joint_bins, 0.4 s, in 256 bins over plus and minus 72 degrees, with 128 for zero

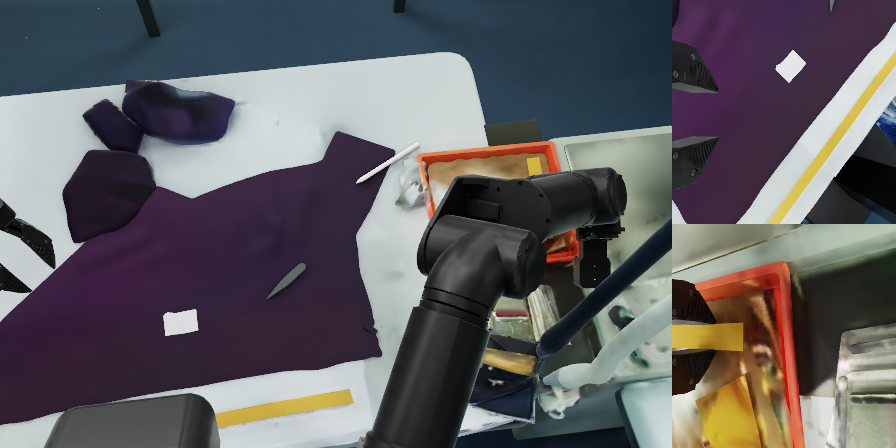R joints 70 -152 39 -63 14 -9 -40, 489 -626 45, 40 -3 -92, 9 100 0, 24. L joints -99 56 -99 -86 25 -14 -94, 420 228 195, -27 -26 -93, -70 71 0, 43. Camera -15 -182 1212, 41 -5 -91, -12 -99 0

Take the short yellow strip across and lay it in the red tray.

129 128 128 129 127 127 128 94 121 127 118 129 131 126 131 103
